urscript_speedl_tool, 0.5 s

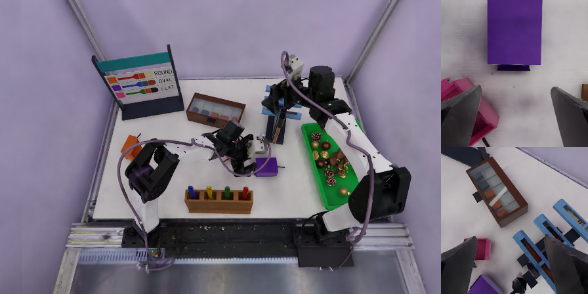R 163 686 579, -64 37 67, 75 8 66, 83. L 87 909 424, 73 69 0, 4 -4 -100, 87. Camera 973, -2 88 48, 100 3 0

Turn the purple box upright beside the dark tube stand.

speedl(in_tool([-0.003, 0.022, 0.010, -0.13, -0.04, -0.08]), a=5) # right
rq_move(9) # right
speedl(in_tool([0.000, -0.001, -0.001, 0.01, 0.00, 0.00]), a=5) # left
rq_move(1) # left
